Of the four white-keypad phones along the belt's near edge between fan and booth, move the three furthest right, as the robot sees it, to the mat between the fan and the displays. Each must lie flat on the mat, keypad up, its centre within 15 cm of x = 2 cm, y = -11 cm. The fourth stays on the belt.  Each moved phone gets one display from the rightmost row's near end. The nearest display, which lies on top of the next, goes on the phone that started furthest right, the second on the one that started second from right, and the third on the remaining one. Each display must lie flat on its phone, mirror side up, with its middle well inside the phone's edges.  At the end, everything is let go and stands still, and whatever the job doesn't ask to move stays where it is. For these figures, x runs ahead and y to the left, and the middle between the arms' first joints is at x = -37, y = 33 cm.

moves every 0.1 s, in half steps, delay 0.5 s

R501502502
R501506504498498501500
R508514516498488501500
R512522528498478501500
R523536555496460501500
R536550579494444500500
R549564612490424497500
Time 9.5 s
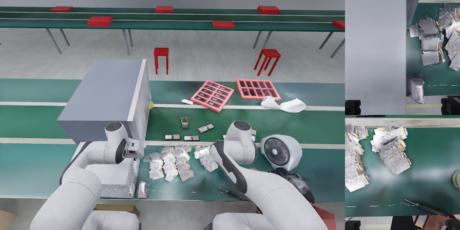C548 R572707355500600501600500498079e571622240 L434712353501600496600499499078e431622242

R560574638490410495500
R570584660487396494500
R577592674487386492500
R583600681488382489500
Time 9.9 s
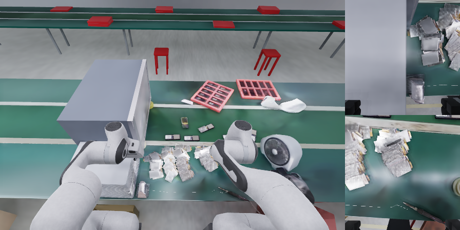C548 R573708358499600503599500510079e572621243 L434712353501600496600499499078e431622242

R588604681490380489500
R591608678492378488500
R592610676494378489500
R596610670495378491500
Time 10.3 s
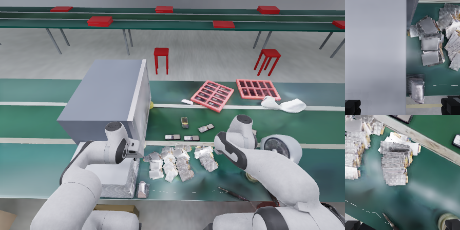C548 R580714371499600503588500547079e575616260 L434712353501600496600499499078e431622242

R601610666496380495500
R608610662496382495500
R613610658497382497500
R620608651499382498500
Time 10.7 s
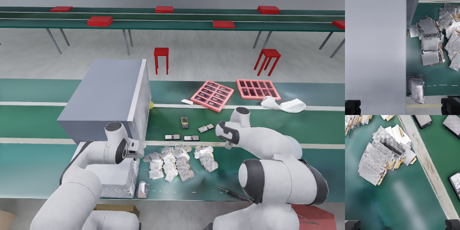C548 R594727398503600500537499593079e575619295 L434712353501600496600499499078e431622242

R627608647500382500500
R637602635502394499500
R647598625502406499500
R657592605504428499500
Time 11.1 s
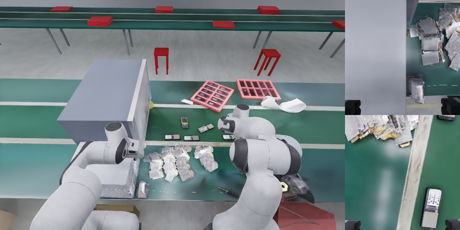C548 R608741420508600502475500597079e579631319 L434712353501600496600499499078e431622242

R661586588501444497500
R659578562501464497500
R653570545501478497500
R632564527501488497500
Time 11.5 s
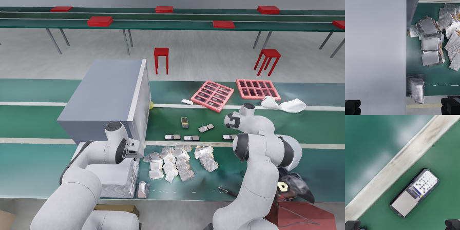C548 R627754438506600507426500567079e590648334 L434712353501600496600499499078e431622242

R611560515501492497500
R579562509501494497500
R555562506
R530562507
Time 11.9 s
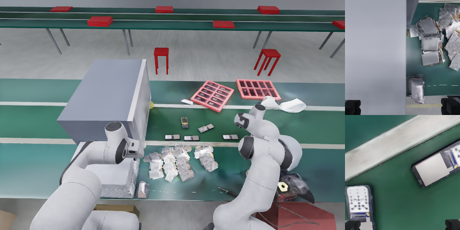C548 R650764448504599511410499544079e604667341 L434712353501600496600499499078e431622242

R515560507
R508550506
R506542504
R508528504
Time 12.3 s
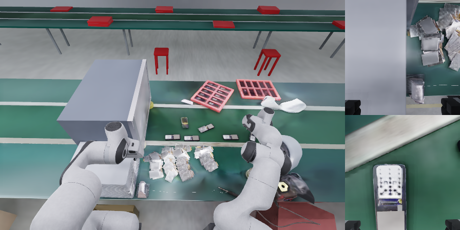C548 R666772449505599513409499542079e611682342 L434712353501600496600499499078e431622242

R507518502
R507512502
R504512501
R504512499
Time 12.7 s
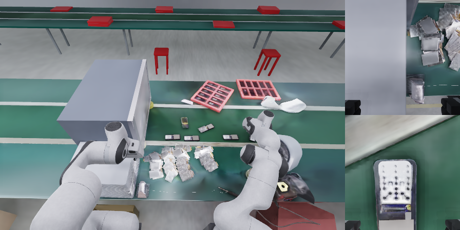C548 R669779449505599513409499542079e612689343 L434712353501600496600499499078e431622242

R504514499
R504514499
R504510501
R504506501
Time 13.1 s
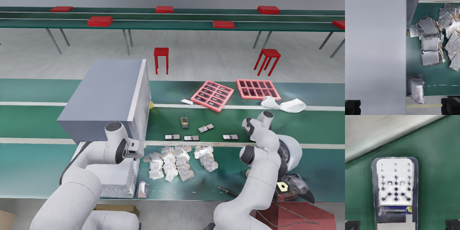C548 R669780450505599514409499542079e613691343 L434712353501600496600499499078e431622242

hold
hold
R498496501
R496496499
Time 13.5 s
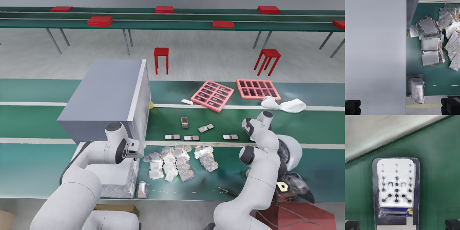C548 R669781449505599512408500540079e613693343 L434712353501600496600499499078e431622242

R497498499
hold
hold
hold
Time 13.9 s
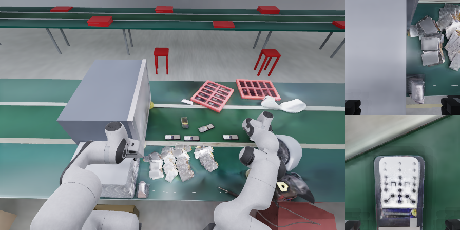C548 R670782450505599513408500540079e613695343 L434712353501600496600499499078e431622242

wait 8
R501506496
R504514494
R504518494
R505522496
R506522498499502498495
R506522500499502498495
R507518502499502498495
R508514504501502497495
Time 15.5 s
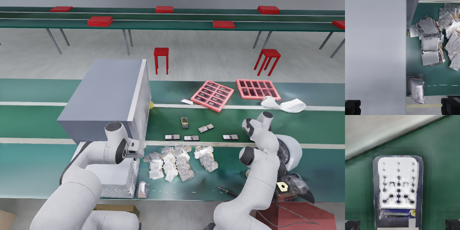C548 R670782450505599512408499540079e613695343 L434712353501600496600499499078e431622242

R508510506501502497495
R508510506501502497495
R508510506502502499495
R506508506502502499495
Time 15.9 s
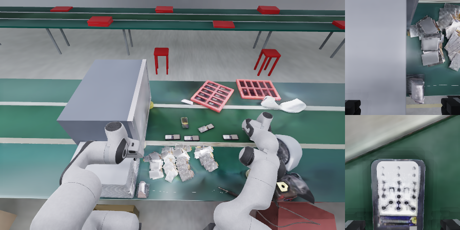C548 R669784449505599511408500540070e613695343 L434712353501600496600499499078e431622242

R506506506502502499495
R504504507502500499495
R502500506502500499495
R499498503502500499495
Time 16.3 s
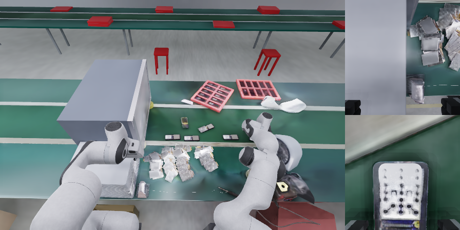C548 R669784448505599511408500540060e613696343 L434712353501600496600499499078e431622242

R498496501500500500495
R498496501500500500495
R498486501500500500508
R496476501
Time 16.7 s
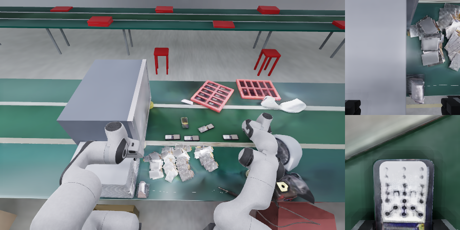C548 R670786449505599512408500540049e613698343 L434712353501600496600499499078e431622242

R489454499
R483432500
R461418497
R437412490
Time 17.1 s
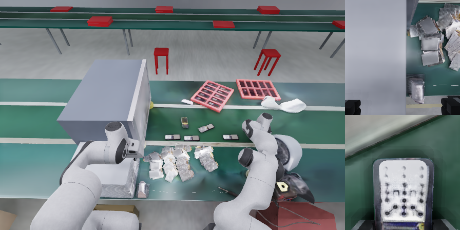C548 R670786449505599512408500540049e613699343 L434712353501600496600499499078e431622242

R402428472
R373448457496498501500
R356470420
R346484384496496501500
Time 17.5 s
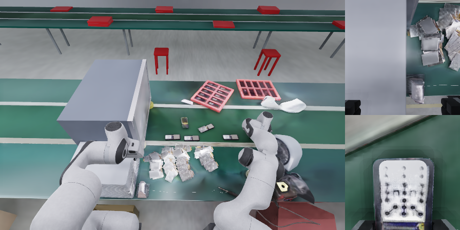C548 R670781451506599513408500540049e612696343 L434712353501600496600499499078e431622242

R360488339494496502500
R378484305494496502500
R409478279
R432474265
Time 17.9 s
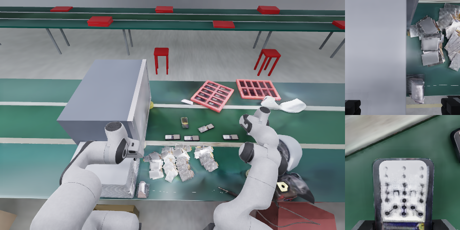C548 R660772453506599514408500540049e609682343 L434712353501600496600499499078e431622242

R457472270499498503500
R471474280
R481484308
R484494336501494502500
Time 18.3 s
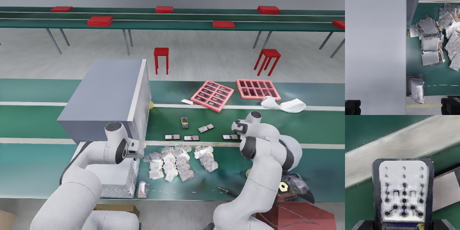C548 R642774439506599513407501537049e604663339 L434712353501600496600499499078e431622242

R484510374502492499500
R482522405502492499500
R480532435502494499500
R480536454
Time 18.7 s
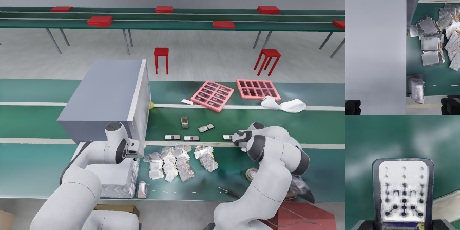C548 R638773416505599512408501538049e603647329 L434712353501600496600499499078e431622242

R483532468
R486532473
R490528476
R490524478
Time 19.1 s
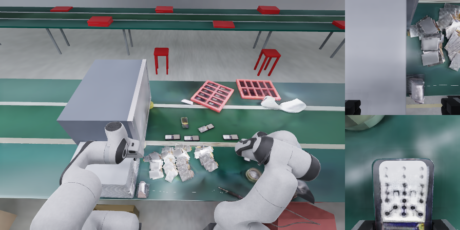C548 R639776398505599511407500537049e605642322 L434712353501600496600499499078e431622242

R491520480
R492518482
R492518482
R492518484
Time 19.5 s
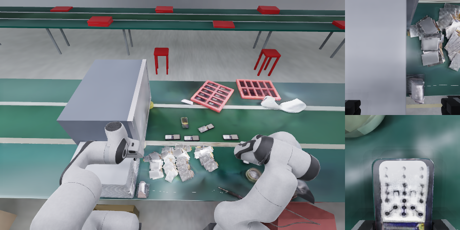C548 R638780395505599511407500536049e606643323 L434712353501600496600499499078e431622242

R490514484
R491510486
R491506486
R494504487
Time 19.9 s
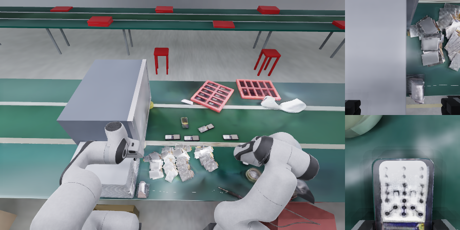C548 R638782394504599511407500536049e607645324 L434712353501600496600499499078e431622242

R494504487
R494504487
R493504486
R491504486
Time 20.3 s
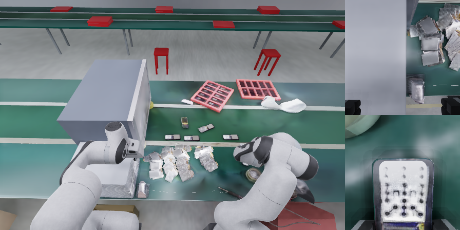C548 R638784394504599511407500536049e607645325 L434712353501600496600499499078e431622242

R492502488
R492500490
R492500490
R492500490
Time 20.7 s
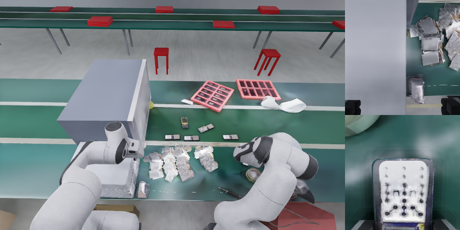C548 R638784394505599512406500535049e607646325 L434712353501600496600499499078e431622242

R492500490
R491498486
R490496482
R488496479
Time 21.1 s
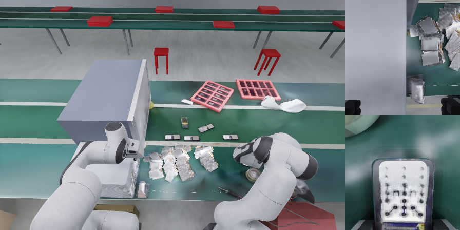C548 R638784394505599513406500535049e607646325 L434712353501600496600499499078e431622242

R488496477
R490496478
R492496482
R493496486
R495496487
R495496487
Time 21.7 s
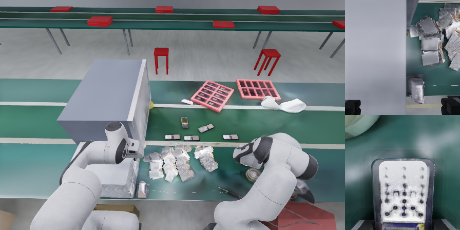C548 R637784393506599514406500535049e607646325 L434712353501600496600499499078e431622242

R496496489
R497496491
R497496492
R498496494
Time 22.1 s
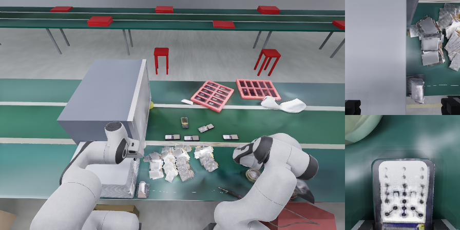C548 R637784392505599514406500535049e607645325 L434712353501600496600499499078e431622242

R501496496
R501496497
R503496501
R503496503
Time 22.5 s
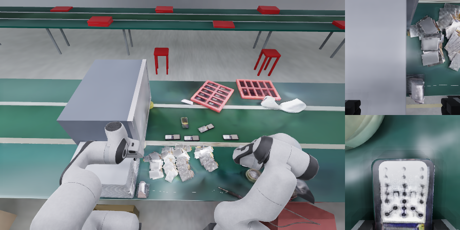C548 R636784391505599513406500535049e607645324 L434712353501600496600499499078e431622242

R503496503
R504496505
R504496505
R501496504502500499514
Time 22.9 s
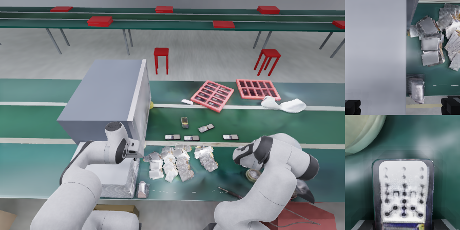C548 R636784390505599512406500535049e607644324 L434712353501600496600499499078e431622242

R500498500502500499510
R500488500502500499506
R501478502
R499456509497506499500
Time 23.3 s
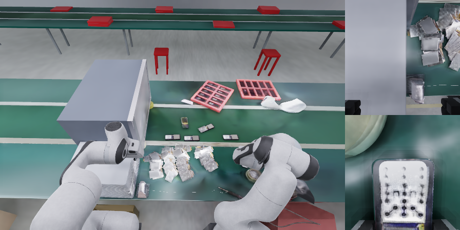C548 R636784390505599512406500535049e607644324 L434712353501600496600499499078e431622242

R497438516495510498500
R489430542493524498500
R480428564492536496500
R469448601490556497513
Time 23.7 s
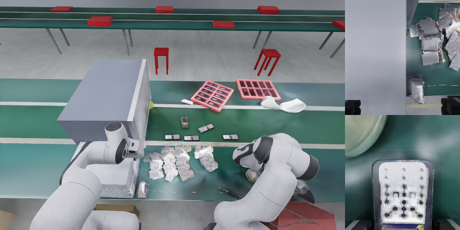C548 R636784390505599512406500535058e606644324 L434712353501600496600499499078e431622242

R463472633490572497513
R457494665491588499508
R454512685494600502500
R457528695493602504500
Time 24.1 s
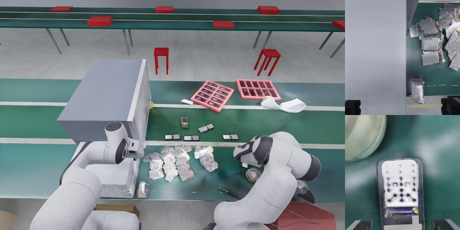C548 R635777391506600508409502542056e603640322 L434712353501600496600499499078e431622242

R461542695494600506500
R469552675494586508500
R476556658495576510500
R482564625499556509500
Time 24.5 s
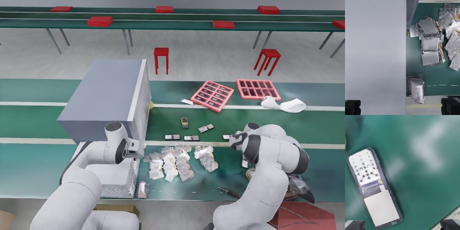C548 R629768406510600498431508572069e593640326 L434712353501600496600499499078e431622242

R486570600503540508500
R489572573504524507500
R488572553504514507500
R488562540504506507500
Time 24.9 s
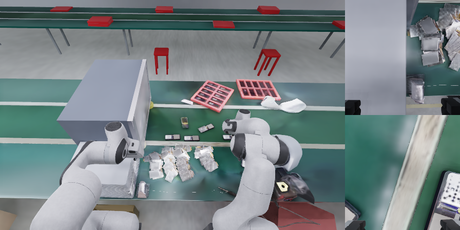C548 R622767428506599489475512596069e588651338 L434712353501600496600499499078e431622242

R486552532504504507500
R487538530504502507500
R487528530504502507500
R486522528506502506500
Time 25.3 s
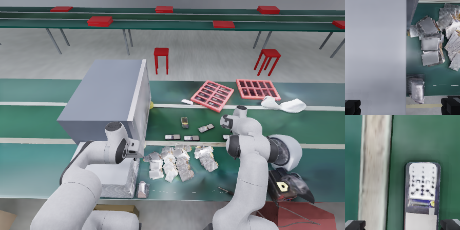C548 R622774438503599487495513599069e589664345 L434712353501600496600499499078e431622242

R486520528506500506500
R486522526504500507500
R486522526504500507500
R489520523504500507500
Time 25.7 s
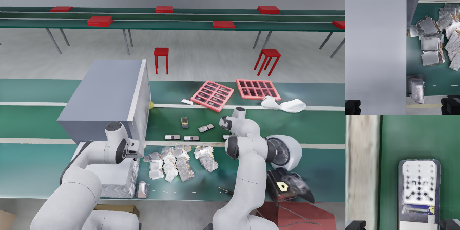C548 R622778439503599486497514599069e589668347 L434712353501600496600499499078e431622242

R494516519504498505500
R498508513
R503500508
R503494503
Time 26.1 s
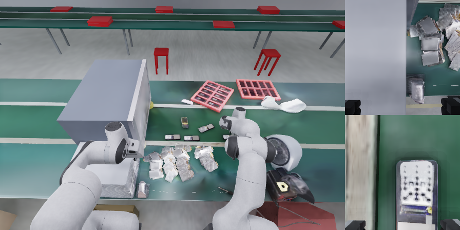C548 R621779440502599487498514599069e589669347 L434712353501600496600499499078e431622242

R502492499
R501494496
R498496494
R498496494
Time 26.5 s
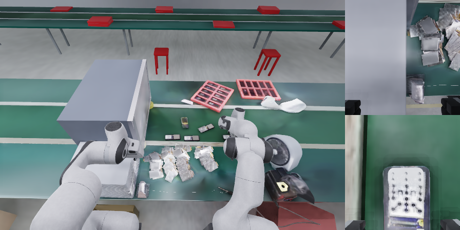C548 R620782443500599488497512599069e589673348 L434712353501600496600499499078e431622242

R498496494
R498496494
R498496494
R498496494
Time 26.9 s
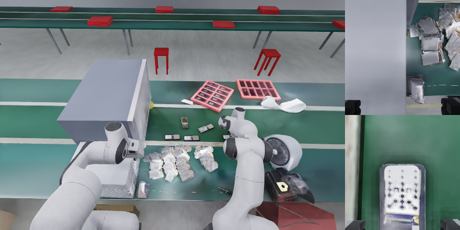C548 R620781443500599489497511599069e589673348 L434712353501600496600499499078e431622242

R498496494
R498496494
R498496494
R498496494
R498498494
R499498496
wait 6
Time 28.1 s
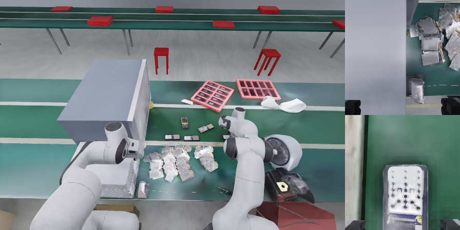C548 R620781443500599488497512599069e589672348 L434712353501600496600499499078e431622242

hold
R505506502
R509510501
R509514501
R507518502
R505522502
R504524505
R503524508
R503526509
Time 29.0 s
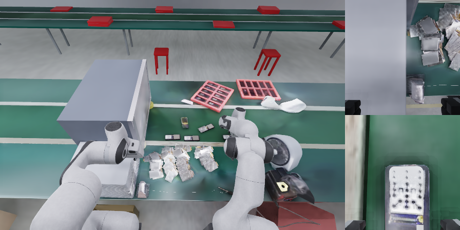C548 R620781442499599488497512599069e589672348 L434712353501600496600499499078e431622242

R503528508
R501528504
R504526505
R504522507
